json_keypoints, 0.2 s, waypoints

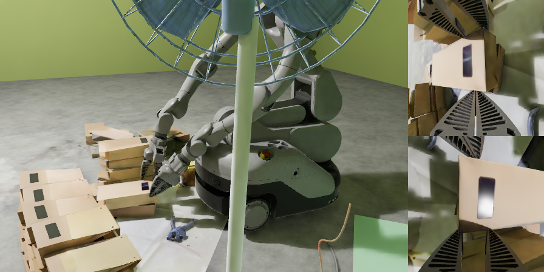R 545 -193 119, 26 -14 -96, 96 -9 27, 49. L 561 -43 120, 56 -31 -76, -77 12 -62, 0. Camera 834 1425 936, -32 -88 -34, -94 34 0
{"right": {"points": [513.7, -176.5, 233.7, 511.6, -190.1, 109.5, 577.8, -196.6, 128.4]}, "left": {"points": [493.0, -5.3, 211.4, 553.0, -41.6, 113.4, 568.4, -44.0, 125.8]}}

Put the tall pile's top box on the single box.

{"right": {"points": [512.6, -178.4, 229.4, 510.2, -191.9, 105.1, 577.3, -198.8, 124.3]}, "left": {"points": [493.4, -4.8, 208.4, 553.0, -41.4, 110.4, 568.5, -43.8, 122.8]}}
